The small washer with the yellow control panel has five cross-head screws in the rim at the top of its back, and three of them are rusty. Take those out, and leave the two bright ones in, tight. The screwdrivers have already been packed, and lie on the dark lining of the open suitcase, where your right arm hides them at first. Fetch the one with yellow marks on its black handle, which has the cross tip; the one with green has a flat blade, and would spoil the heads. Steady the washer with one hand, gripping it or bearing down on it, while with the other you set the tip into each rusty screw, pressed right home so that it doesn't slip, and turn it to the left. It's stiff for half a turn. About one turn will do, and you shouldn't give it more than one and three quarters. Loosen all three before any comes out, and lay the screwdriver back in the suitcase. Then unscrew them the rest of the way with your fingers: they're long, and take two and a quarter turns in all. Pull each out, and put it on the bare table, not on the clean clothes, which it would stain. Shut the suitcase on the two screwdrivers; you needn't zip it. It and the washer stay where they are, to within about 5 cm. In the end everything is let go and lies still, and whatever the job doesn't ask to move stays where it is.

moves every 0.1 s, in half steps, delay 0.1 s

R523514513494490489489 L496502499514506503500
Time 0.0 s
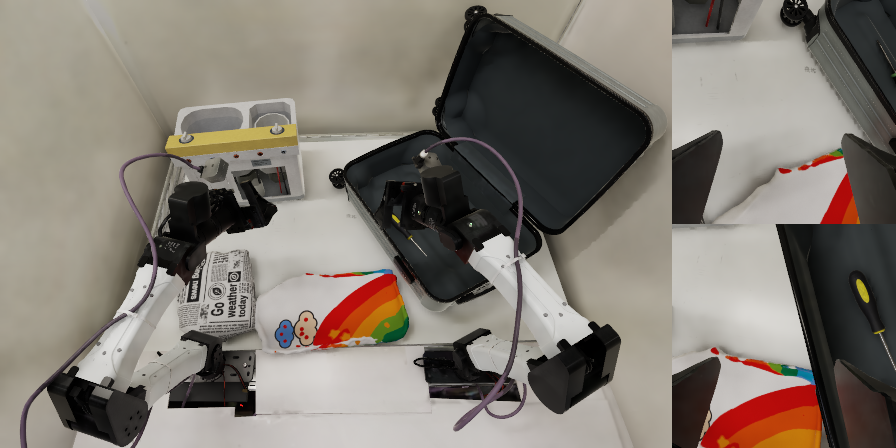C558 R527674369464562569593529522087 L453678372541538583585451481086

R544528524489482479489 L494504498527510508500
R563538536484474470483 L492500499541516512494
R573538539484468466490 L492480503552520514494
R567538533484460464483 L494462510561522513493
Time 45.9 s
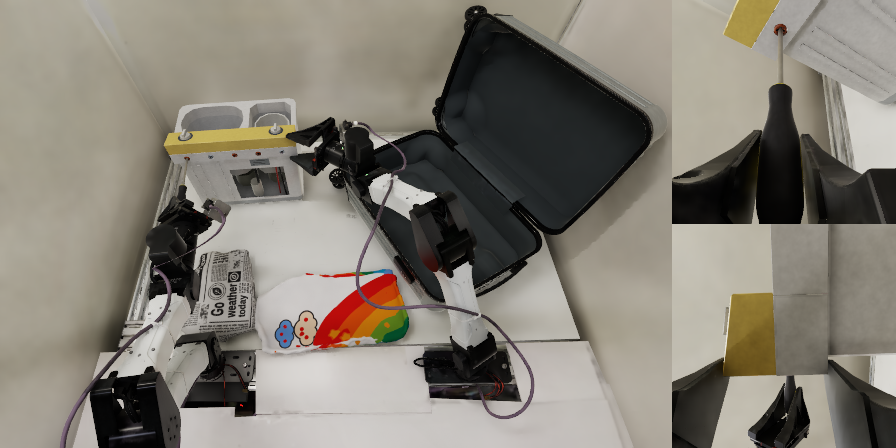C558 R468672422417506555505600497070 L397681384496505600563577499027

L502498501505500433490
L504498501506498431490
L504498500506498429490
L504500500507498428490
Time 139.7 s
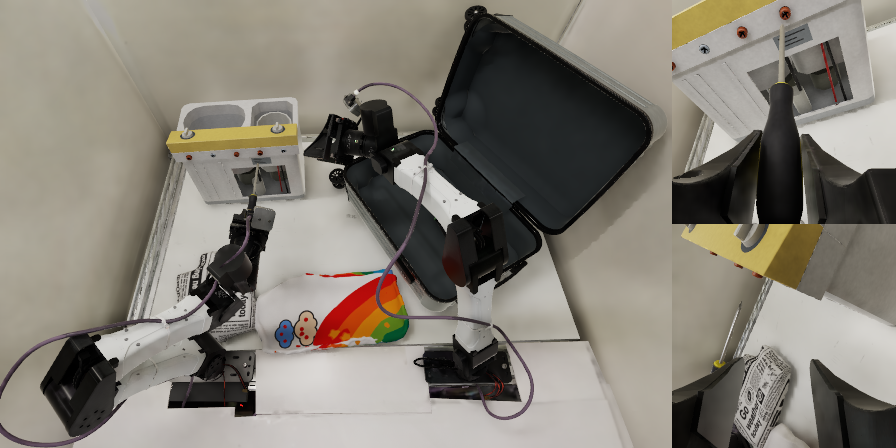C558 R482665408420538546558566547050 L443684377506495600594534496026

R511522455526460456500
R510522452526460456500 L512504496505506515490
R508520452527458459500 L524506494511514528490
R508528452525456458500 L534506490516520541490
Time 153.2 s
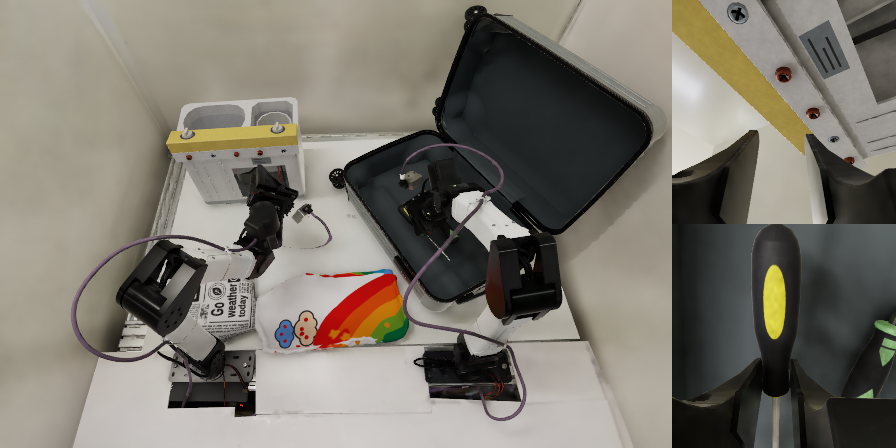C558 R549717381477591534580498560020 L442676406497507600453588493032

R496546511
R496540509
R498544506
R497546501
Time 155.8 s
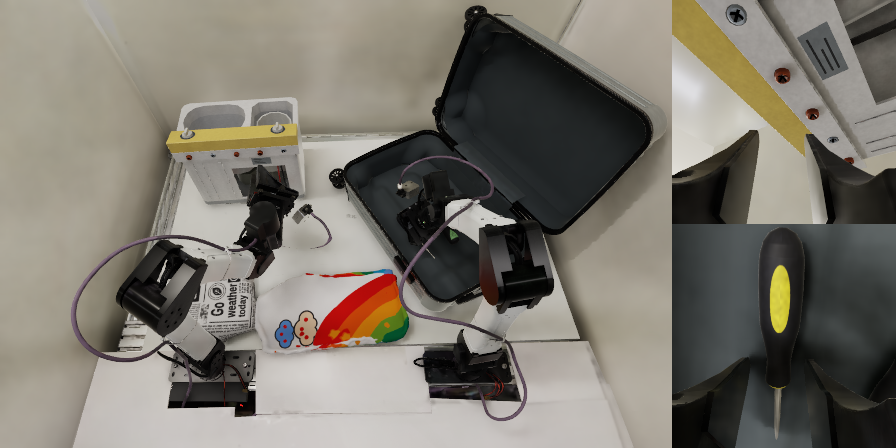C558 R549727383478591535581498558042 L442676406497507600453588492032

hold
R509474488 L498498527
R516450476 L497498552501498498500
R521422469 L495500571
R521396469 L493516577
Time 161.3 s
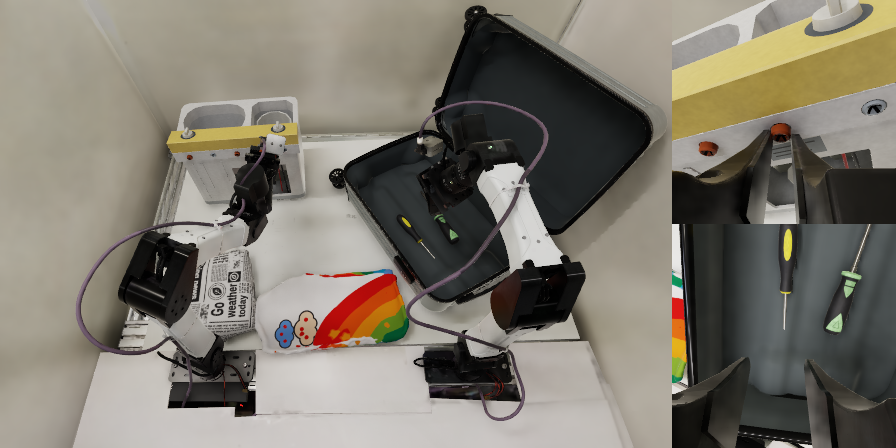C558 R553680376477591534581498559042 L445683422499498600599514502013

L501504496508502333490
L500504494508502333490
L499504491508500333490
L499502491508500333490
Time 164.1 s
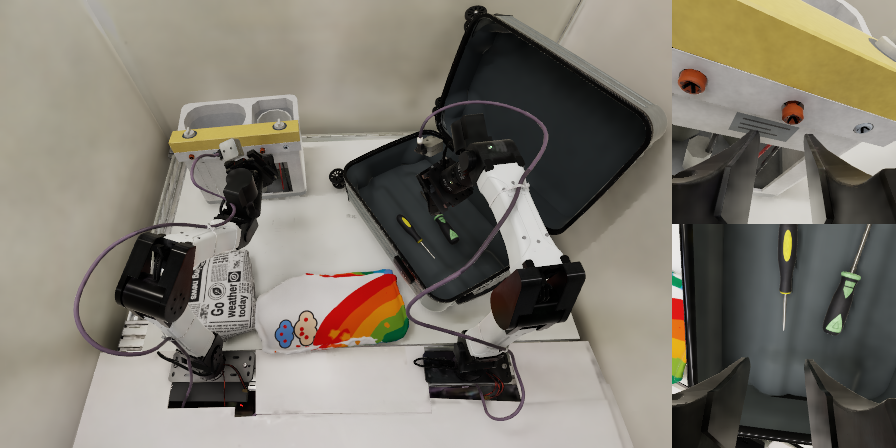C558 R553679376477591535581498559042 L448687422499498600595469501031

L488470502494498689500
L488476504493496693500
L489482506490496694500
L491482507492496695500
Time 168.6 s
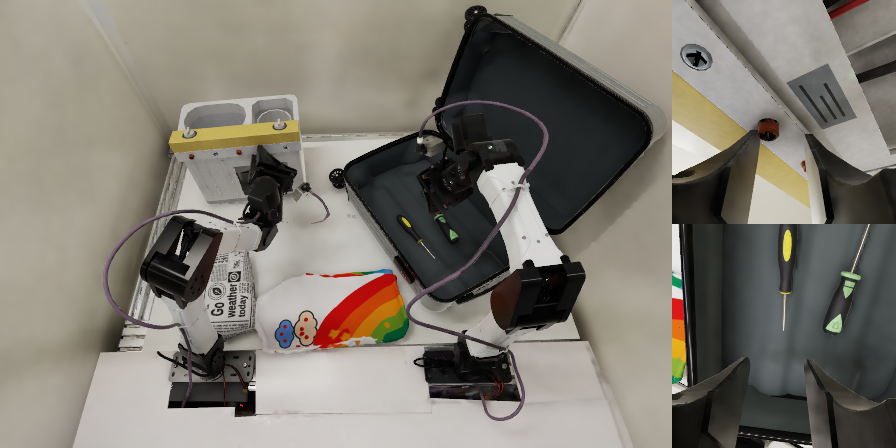C558 R553679376477591535581498559042 L440677424496507600453588492031

L501494503
L502494501
L499494502
L499494502
L499494502
L502494501
L502494501
L502494501500500500468
L502494501500500500468
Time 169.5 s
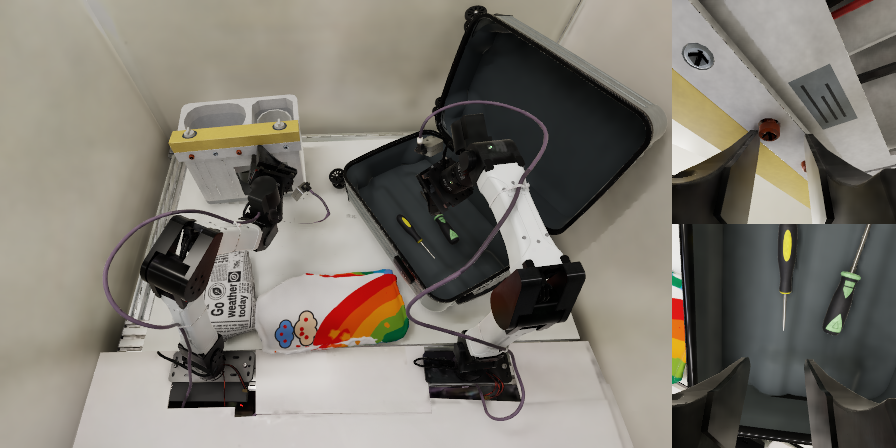C558 R553679376477591535581498559042 L440676424496506600454589492020

L500500500500500500479
L500500500500500500489
L500500500500500500489
L500500500500500500489
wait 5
L500500494501500486490
L501500487501500470490
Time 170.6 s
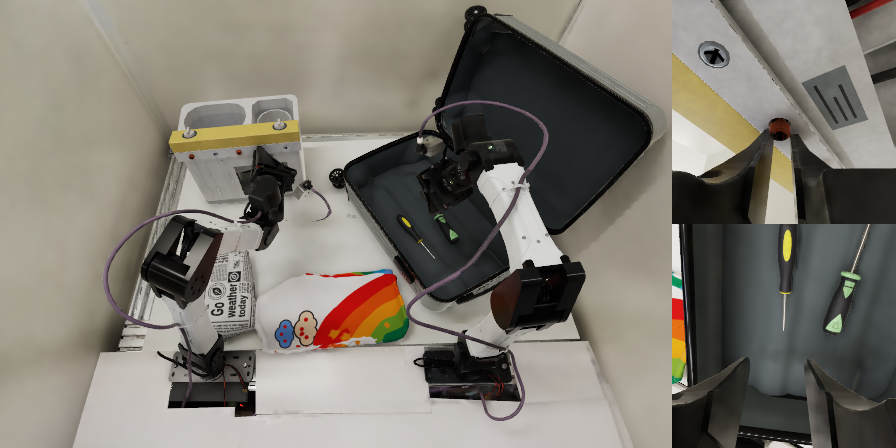C558 R553679376477591535581498559042 L441676424496505600456589493012

L501500487501500470490
L496500488503500432490
L496500488505502395490
L498500488505502362490
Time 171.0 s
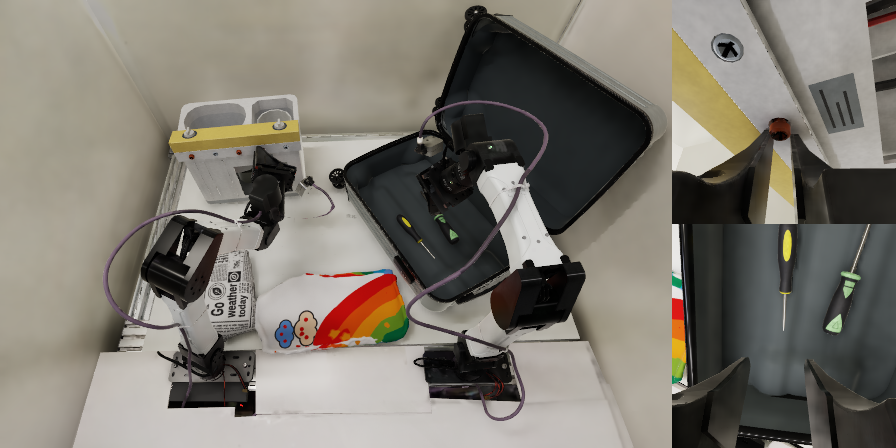C558 R553679376477591535581498559042 L440677424497504600479598496012

L498500488505502345490
L498498488506502337490
L498498488508502333490
L500494489509504329490
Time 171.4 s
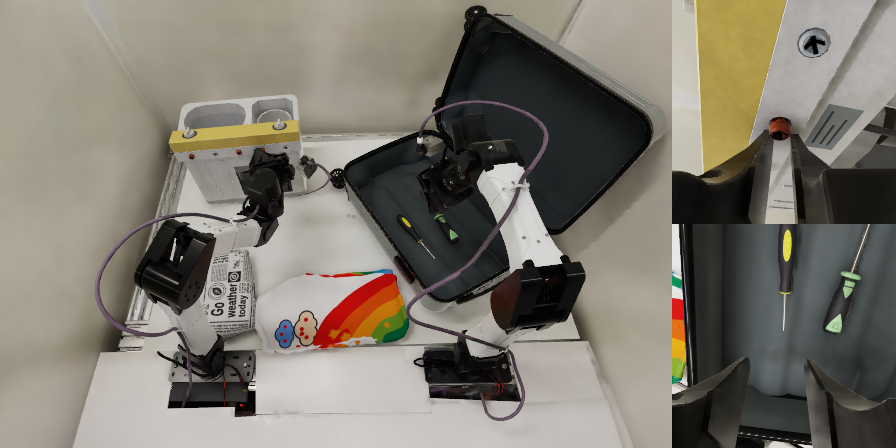C558 R553679376477591535581498559042 L441681423498502600549587499012

L500494489509504329490
L500492489510504328490
L500490489510504328490
L498490488510502328490
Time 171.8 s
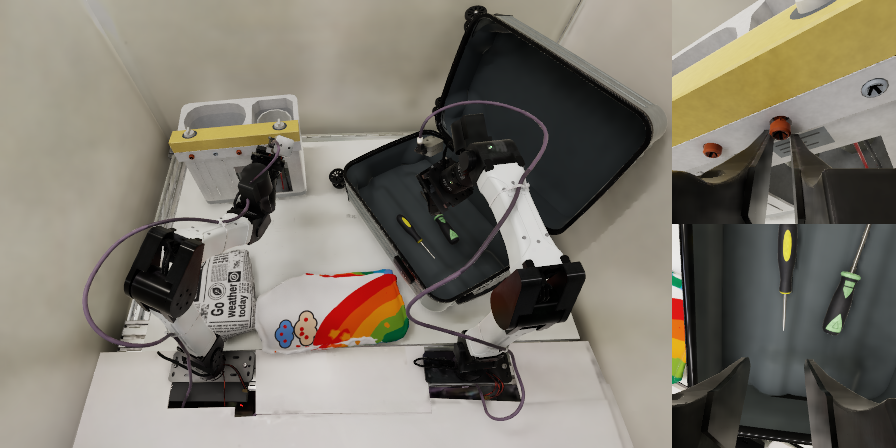C558 R553679376477591535581498559042 L445684424498499600596526502011

L495488490513502327490
L494488489515502325490
L491488490515502325490
L489486489515500325490
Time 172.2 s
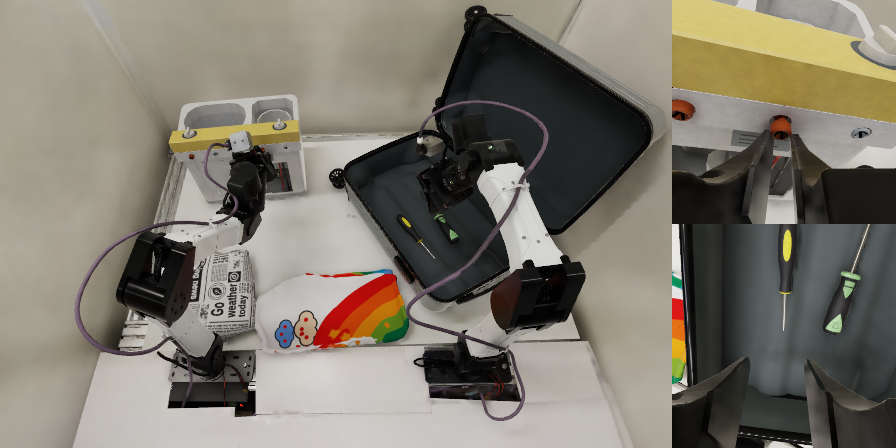C558 R553679376477591535581498559042 L450684424497498600586449502011

L487488490515498325490
L485488490513498327490
L485490490513496325490
L482492491513496327490
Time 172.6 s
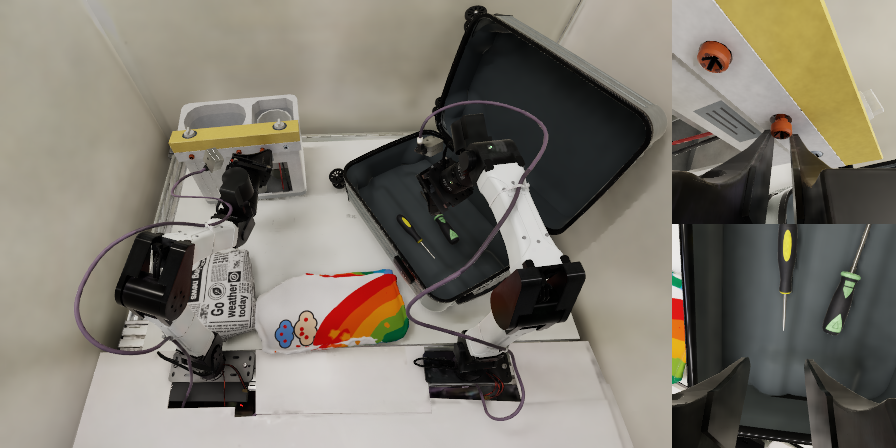C558 R553679376477591535581498559042 L454680423496499600524403500001

L475494492513494327500
L472508483507494374500
L475524475499494422500
L500500500500500500500
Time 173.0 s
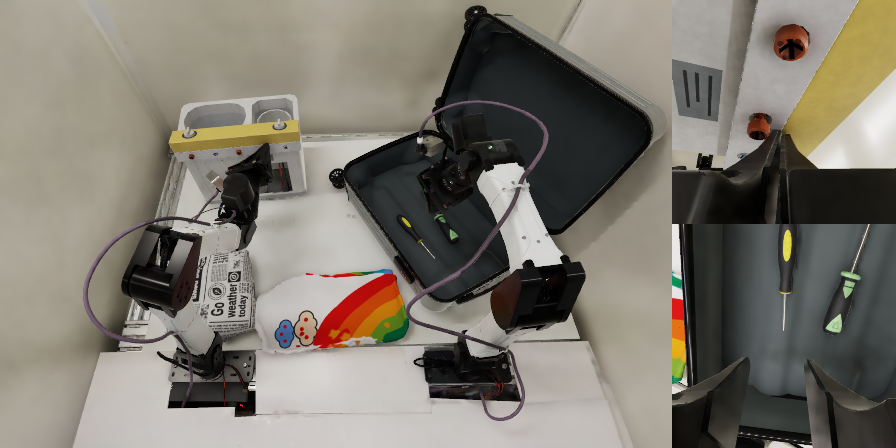C558 R553679376477591535581498559042 L452672424493496600457410493000

L500500500500500500500
hold
L500514496
L498522495495500502500
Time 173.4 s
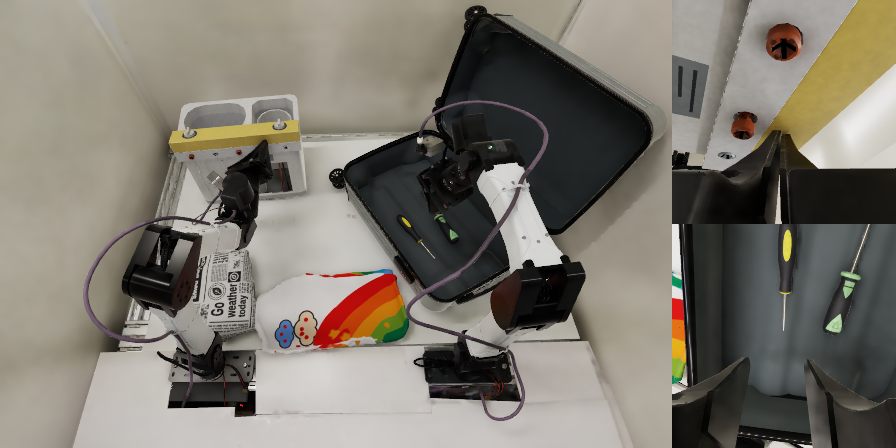C558 R553679376477591535581498559042 L452669425492494600456411491000

L498522495495500502500
L498522495495500502500
L500520496495500502500
L500520496495500502500
L498520495
L498518495
L499514497
L500504500
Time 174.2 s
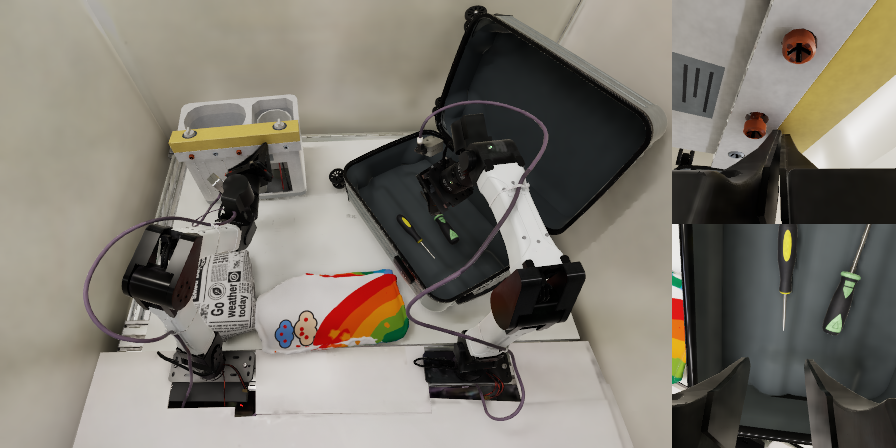C558 R553679376477591535581498559042 L452672424492496600456410493000

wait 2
L502498484500500506500
L504494469500500511500
L503492460499498513500
L499488465500494515532
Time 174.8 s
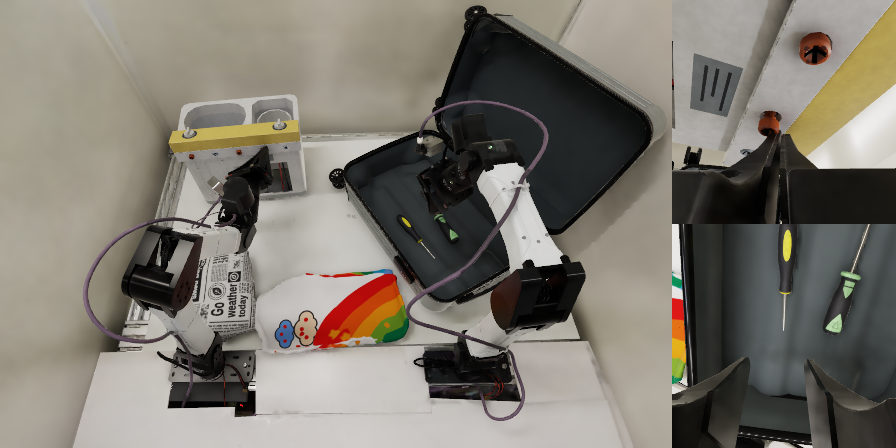C558 R553679376477591535581498559042 L452675421493498600458409495000

L499486476500492515532
L495496485498490516526
L490506487495488517500
L490510487493488517500
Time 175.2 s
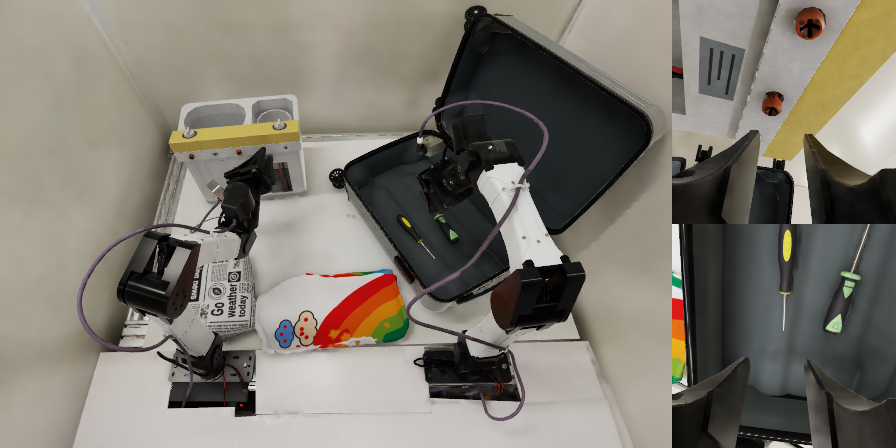C558 R553679376477591535581498559042 L453675419492498600463407495031

L490508487495488517500
L490506487496488516500
L491498490494490560500
L491492490492492602500
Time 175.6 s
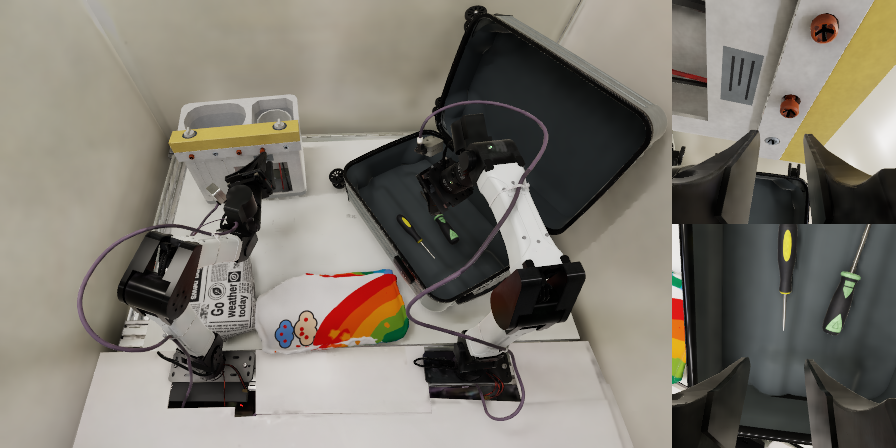C558 R553679376477591535581498559042 L452679418488500599472404497031

L492486493488494639500
L493480495489496659500
L494480500487498669500
L497476503487498673500
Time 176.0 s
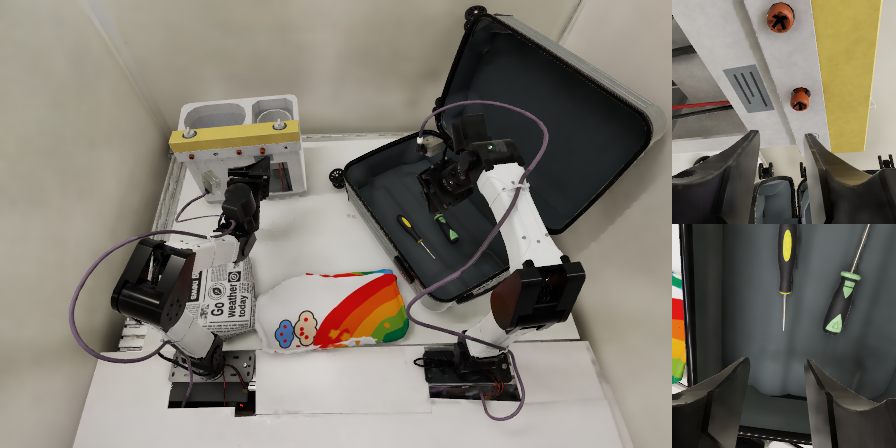C558 R553679376477591535581498559042 L452684417490499599537407503031

L493474502492498630500
L491470501497496585500
L487468501500494543500
L487462501504494523500
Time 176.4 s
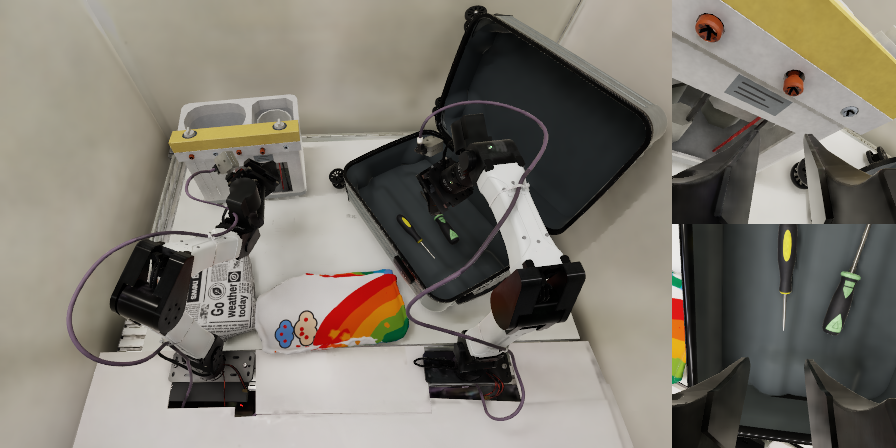C558 R553679376477591535581498559042 L451688417493500600578437505031

L492456503506496511500
L494454504507496505500
L497456503508496501500
L497470501504498500500
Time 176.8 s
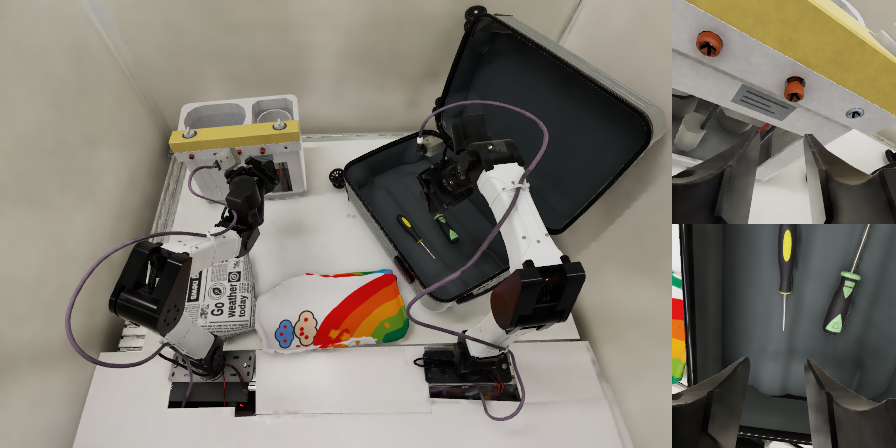C558 R553679376477591535581498559042 L450684417492498600581441505031

L498490499
L500506500
L502508501
L502506501
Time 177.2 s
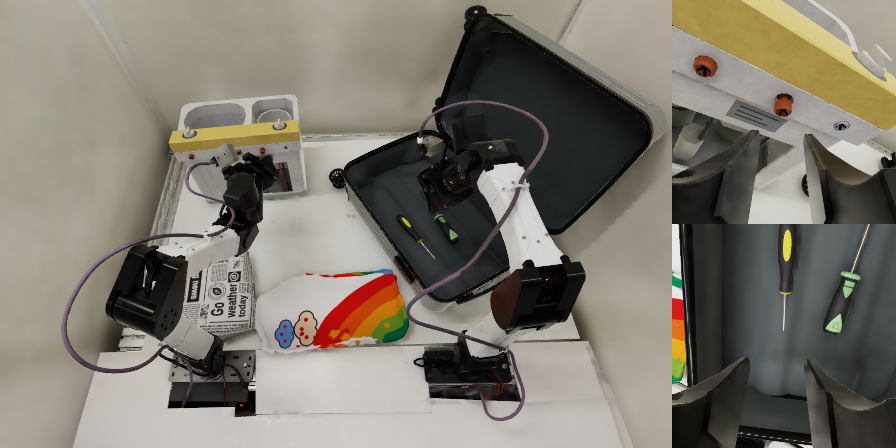C558 R553679376477591535581498559042 L449682417491497600581442506031

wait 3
L502500512
L501502520
L500500526
L501510524
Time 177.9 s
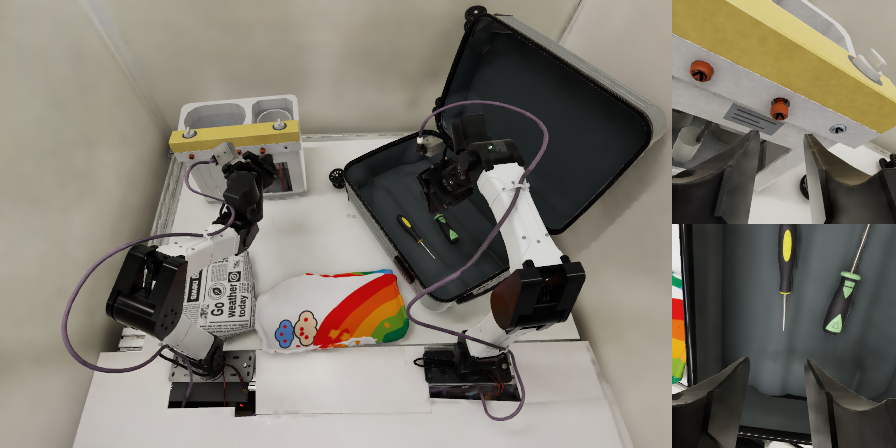C558 R553679376477591535581498559042 L450680418491496600581441505031

L500518522
L497520523
L495516524
L494514526
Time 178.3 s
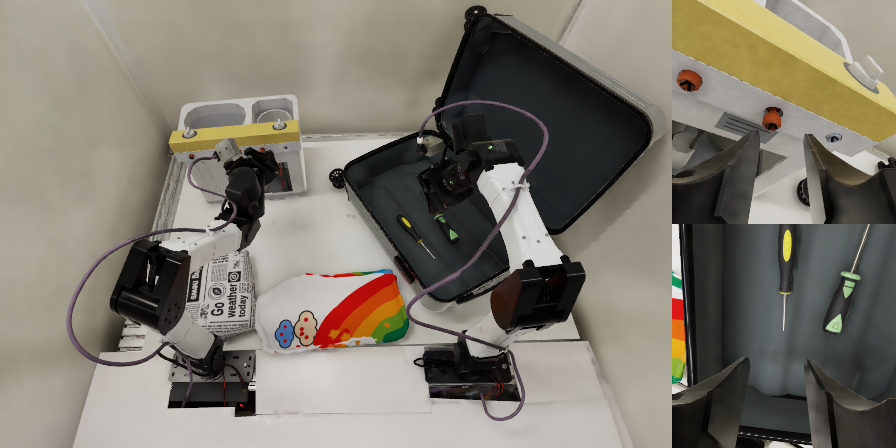C558 R553679376477591535581498559042 L450680421491496600581441505031

L495516524
L497518518
L497520512
L499520508
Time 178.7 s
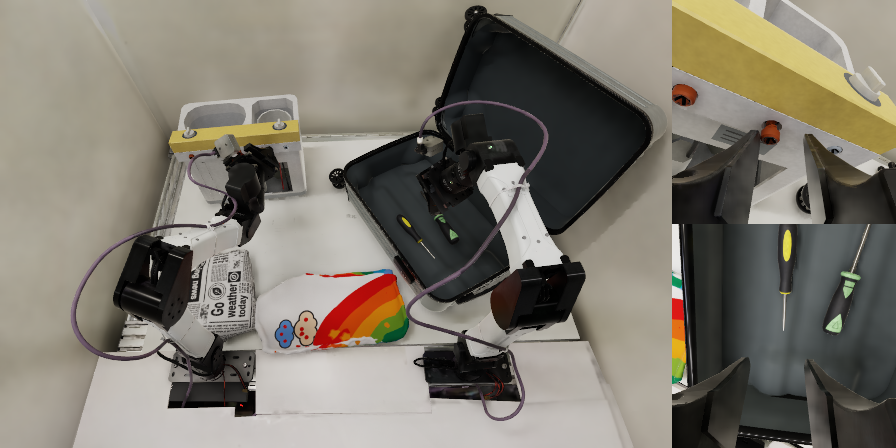C558 R553679376477591535581498559042 L450680423491496599581441505031

L497518507
L497518507
L497518507
L497516507
L498510506
hold
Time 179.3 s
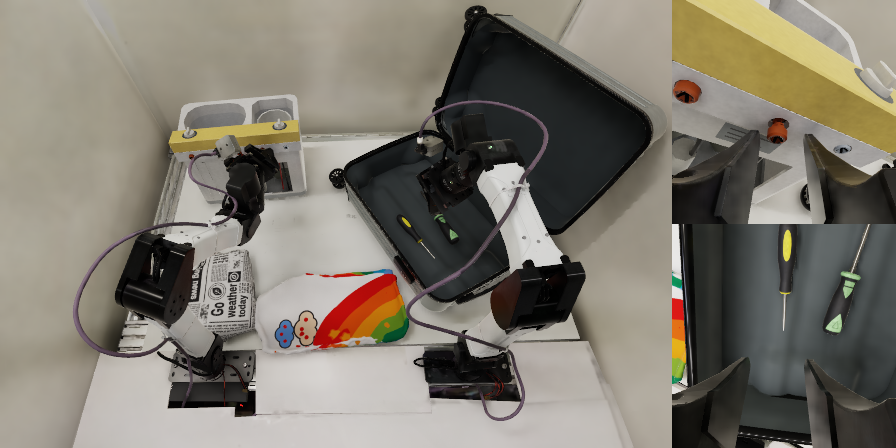C558 R553679376477591535581498559042 L450683424491498600581442506031

hold
hold
hold
hold
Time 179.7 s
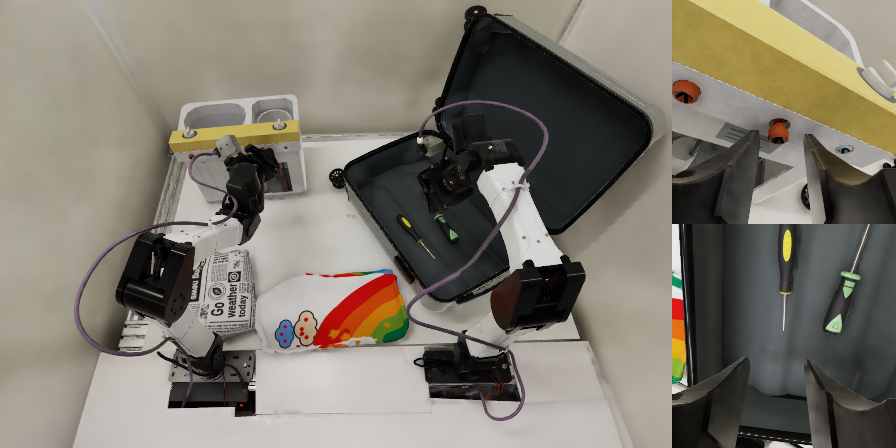C558 R553679376477591535581498559042 L450682424492498600581442505031

hold
L500500500502500501468
L500500500502500501468
L500500500502500501481
L501500498502500501488
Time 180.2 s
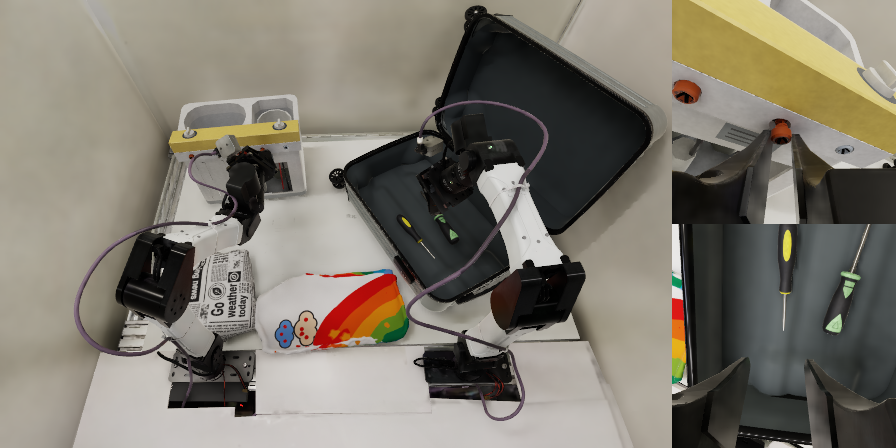C558 R553679376477591535581498559042 L450682424492498600581442505013

L501498498502500501488
L500500500502500501488
L500500496502500484490
L501500492504500467490
L501500492508500430490
L501500492512500399490
L502500490514500377490
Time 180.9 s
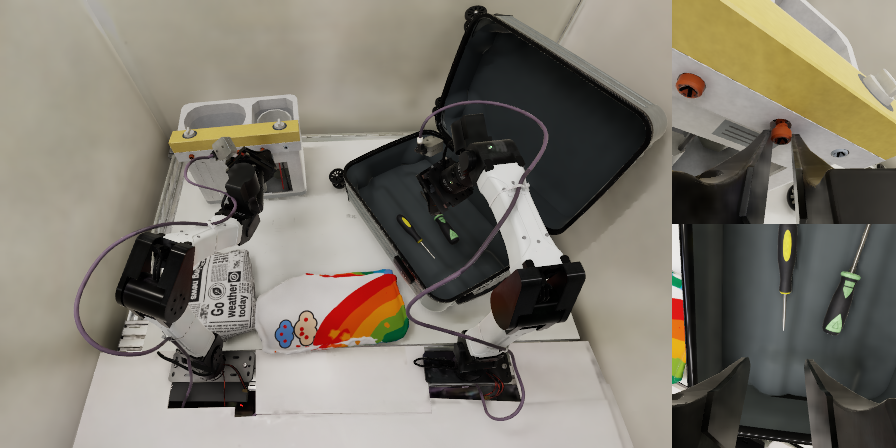C558 R553679376477591535581498559042 L450682424490498600567426505013

L502500490514500366490
L501500492516500360490
L501500492515500358490
L501500492516500356490
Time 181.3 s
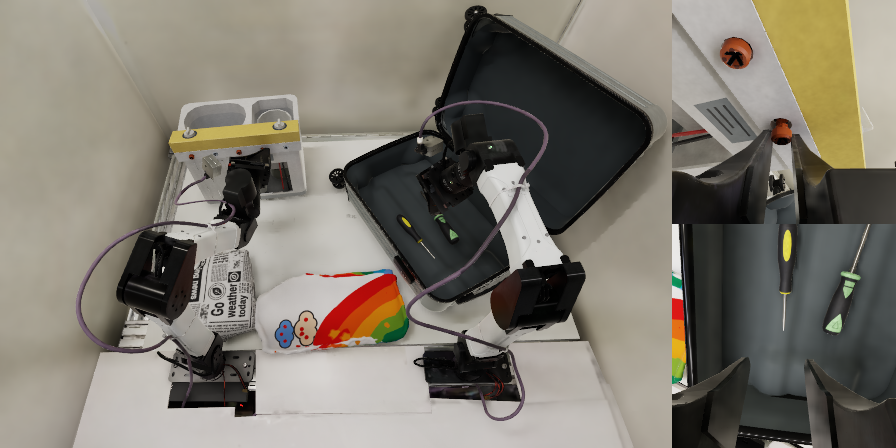C558 R553679376477591535581498559042 L452679424487498599512401500013

L501500492516500356490
L501500487512500393490
L501500481508500432490
L499502476504500463490
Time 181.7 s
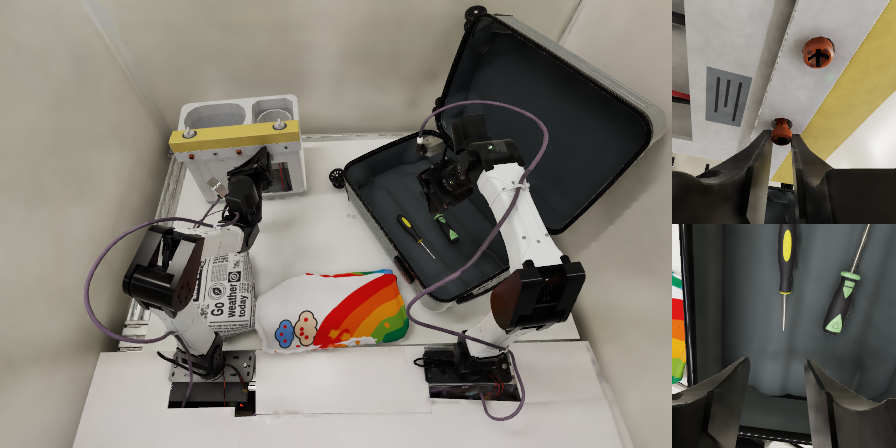C558 R553679376477591535581498559042 L451676424486501599459409495013

L501502477504500480490
L500502478503500486490
L500502478503498493490
L500502478502498494490
